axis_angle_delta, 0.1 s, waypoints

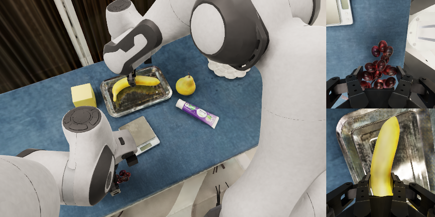R 603 -119 42, 0 0 -100, -96 28 0, 33. L 252 64 78, -4 4 -100, -100 -6 4, 60. Camera 3 0 802, 48 -20 -85, -39 -92 0

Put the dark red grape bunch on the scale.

right position: 0.2 -0.1 -1.0; rotation: 0.72 -0.25 0.65 0.6; gripper: 0.0
left position: 0.0 0.1 0.1; rotation: -0.29 -0.94 0.15 0.2; gripper: 2.0
